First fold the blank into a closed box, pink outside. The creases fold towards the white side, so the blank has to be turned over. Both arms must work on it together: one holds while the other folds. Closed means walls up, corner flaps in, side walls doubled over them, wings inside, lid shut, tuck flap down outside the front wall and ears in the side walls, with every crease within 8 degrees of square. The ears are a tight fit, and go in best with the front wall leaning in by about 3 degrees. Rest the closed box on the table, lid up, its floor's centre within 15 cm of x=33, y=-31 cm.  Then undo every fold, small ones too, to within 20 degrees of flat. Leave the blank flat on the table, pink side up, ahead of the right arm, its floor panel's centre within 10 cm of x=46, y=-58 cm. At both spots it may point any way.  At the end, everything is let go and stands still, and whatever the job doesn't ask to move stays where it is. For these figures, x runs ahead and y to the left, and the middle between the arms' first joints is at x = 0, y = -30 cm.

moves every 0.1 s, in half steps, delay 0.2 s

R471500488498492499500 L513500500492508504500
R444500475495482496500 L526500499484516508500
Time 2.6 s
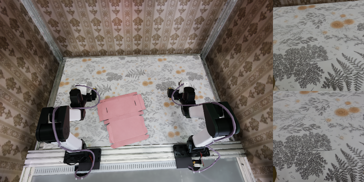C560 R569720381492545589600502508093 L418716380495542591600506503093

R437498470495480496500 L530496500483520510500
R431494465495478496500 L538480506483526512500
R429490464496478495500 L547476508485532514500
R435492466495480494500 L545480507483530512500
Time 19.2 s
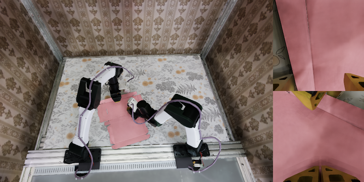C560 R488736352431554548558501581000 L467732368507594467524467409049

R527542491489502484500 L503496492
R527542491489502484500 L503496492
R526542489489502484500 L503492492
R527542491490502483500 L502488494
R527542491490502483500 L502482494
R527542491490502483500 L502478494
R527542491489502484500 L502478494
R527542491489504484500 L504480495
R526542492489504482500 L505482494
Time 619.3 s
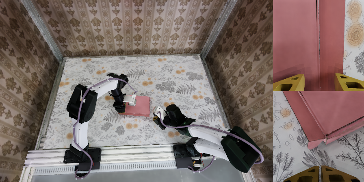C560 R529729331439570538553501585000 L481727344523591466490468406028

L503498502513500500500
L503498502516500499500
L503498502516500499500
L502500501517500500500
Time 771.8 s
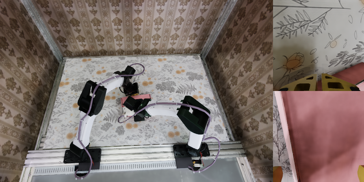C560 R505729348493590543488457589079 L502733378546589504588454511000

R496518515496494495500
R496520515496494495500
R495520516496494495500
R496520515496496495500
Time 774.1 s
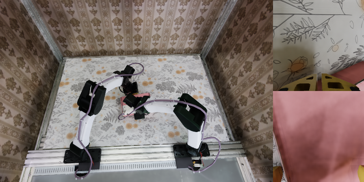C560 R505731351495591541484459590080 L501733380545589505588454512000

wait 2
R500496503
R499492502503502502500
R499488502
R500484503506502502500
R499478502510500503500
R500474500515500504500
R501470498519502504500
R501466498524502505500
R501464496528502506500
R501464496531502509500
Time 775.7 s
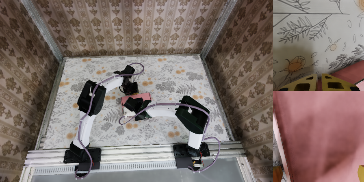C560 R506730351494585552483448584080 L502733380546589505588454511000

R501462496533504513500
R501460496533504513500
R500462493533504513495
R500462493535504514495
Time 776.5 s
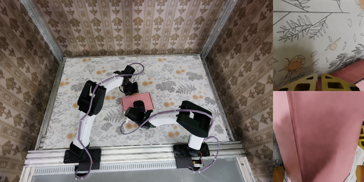C560 R506727349491569572485428567075 L502733379546589505588454511000

R500470490524502511493 L496500505
R499472492518500509500 L496500505
R500476493512500507500 L496502505
R504484488508500503500 L498502506
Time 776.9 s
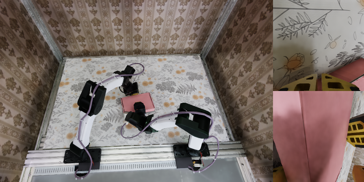C560 R506725349489558581489418557066 L502733379546589504588454512000

R506490485 L498500506
R506492485 L496502505
R506492485502498501495 L496500505
R503490490502498501495 L496502505
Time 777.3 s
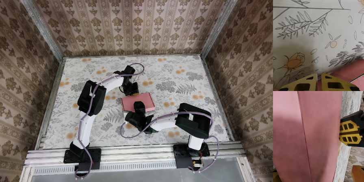C560 R506724349489555583490417555066 L502733378546589504588454512000

R501488496 L496502505
R498492499 L496502505
L496502505
L496502505
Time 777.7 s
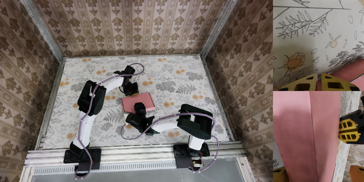C560 R506723348488554583490416553062 L502733378546589504588454512000

L496500505
L498502503
L498502503
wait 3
R503502500504496501500
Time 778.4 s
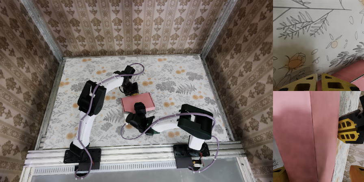C560 R506723348488554583490416553062 L502733379545589504588454512000

R504502501509494502500
R503500502513492502500
R496492505518490506500
R490486507521488508500
R490486507521488508500
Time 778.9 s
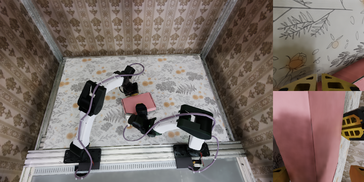C560 R508725347487552584488415551062 L502733379545589504588455512000

R486486509523492510493
R484490511524494508493
R484496511524496508493
R490502510524498505500
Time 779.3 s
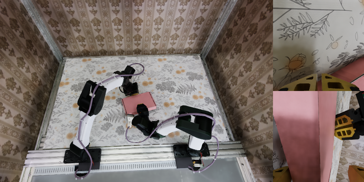C560 R508723348480542588489409541055 L502733379545589504588454512000

R491500508516500505494
R490496507512500504500
R491494506506500505500
R493502502
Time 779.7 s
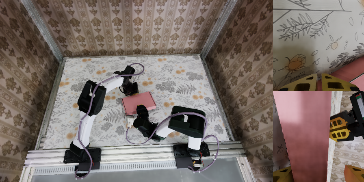C560 R508723349479535591490406533048 L502733379546589505588454511000

R496508502
R496510502
R496510502
R497508500
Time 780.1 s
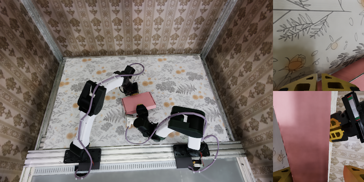C560 R507723349479533592492406532048 L502733379546589505588454511000

hold
hold
hold
hold
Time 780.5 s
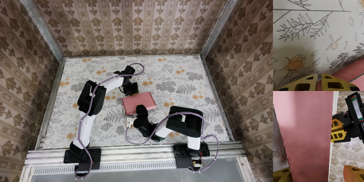C560 R507724349479533592491406532048 L502733379545589505588454511000

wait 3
R499500502500500500495
R499500502500500500495
R499498502500500500490
R499498502500500500490
R499498502500500500490
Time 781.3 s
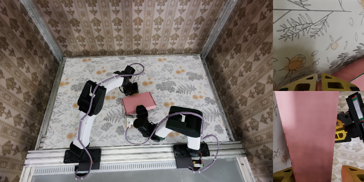C560 R507724349479533592491406532040 L502733379545589505588454511000

R499498502500500500490
R499498502500500500490
R499498502500500500490
R499498502500500500495
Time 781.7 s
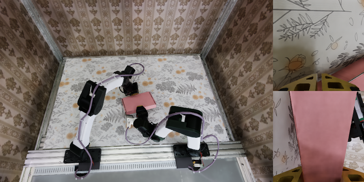C560 R507724349479533592491406532029 L502733379545589505588454511000

R497498500500500500495
R497498500500500500495
R497498500500500500505
hold
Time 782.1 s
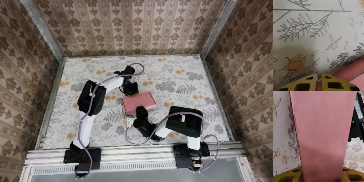C560 R507724349479533592491406532029 L502733379545589505588454512000

hold
hold
hold
hold
hold
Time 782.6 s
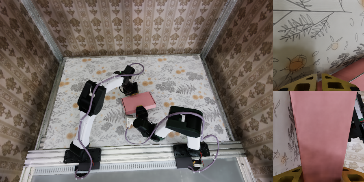C560 R507724349479533592491406532029 L502733379545589505588454512000

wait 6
L499480504
L498460506
L497440510
L498424513
L473426502
L447430490508500496500
L444440488511500496500
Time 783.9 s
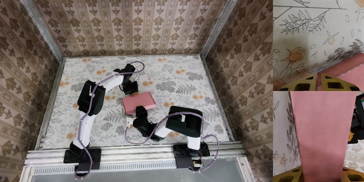C560 R506724349479533592491406532029 L501729379544590502589456513000

L435442486514500495500
L437446487516502495500
L450454490516504495500
R502482501503498500500 L445450496518502493500
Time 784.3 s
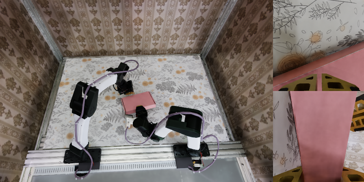C560 R506724349479533592491406532029 L490724374543590502589457516000

R499462502504496501500 L444446498522504491500
R499458502504496501500 L451452498520504493500
R497444500506494502500 L446448499520504493500
R496444499506492499500 L444448498523504492500
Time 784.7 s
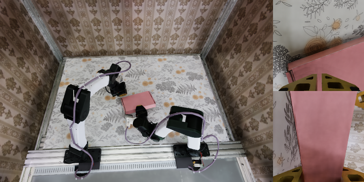C560 R506720349478531592492405530029 L479720370544590505588456517000

R498458499504494498500 L451456495519504494500
R498460499504492498500 L446460489516498495500
R496462499502492497500 L443462482516494495500
R496458499504492498500 L433468472512488497500
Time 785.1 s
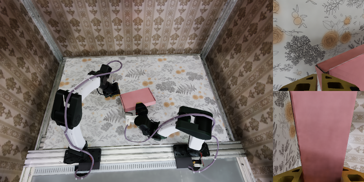C560 R505713350476528593493404527029 L471716367544589509587455517000

R500454507504488498500 L429466474515486496500
R502452514506482499500 L428464479515484496500
R506456519506478499500 L432470477514486498500
R504472511504482498500 L454474488512492497500
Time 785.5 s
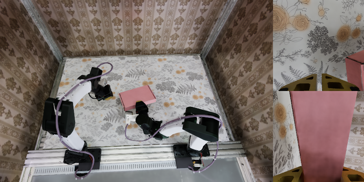C560 R505705351473525593492403524029 L458713360544589515585454525000

R501470508503478500500 L480480497511500498500
R498464509503474502500 L498484503508504499500
R503458512505474504500 L502486501508504499500
R500470507505478504500 L502488501507504498500
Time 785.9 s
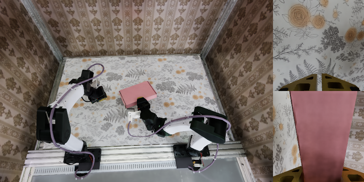C560 R507701354466524591490403522029 L453712359543588519583453529000

R494482501503478500500 L500486503507504498500
R496486499503480500500 L502486504508504499500
R499480502504482501500 L499488504506502499500
R502478501503484502500 L499492504
